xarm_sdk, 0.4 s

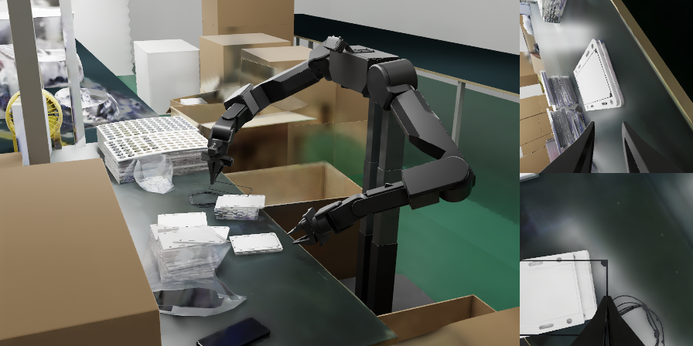R 487 -98 111, 33 32 -89, 84 -53 12, 1. L 352 278 52, 59 -58 -56, -40 39 -83, 27. Camera 1004 1740 836, -33 -88 -34, -94 35 0
right.set_servo_cartesian([487.4, -98.2, 111.3, 172.2, -26.4, 61.1])
right.set_gripper_position(5)
left.set_servo_cartesian([351.7, 278.2, 51.6, -124.2, -0.1, -134.1])
left.set_gripper_position(233)

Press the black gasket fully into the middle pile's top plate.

right.set_servo_cartesian([466.1, -84.6, 108.0, 170.3, -26.0, 68.8])
right.set_gripper_position(0)
left.set_servo_cartesian([351.6, 278.2, 51.4, -124.2, -0.1, -134.1])
left.set_gripper_position(244)
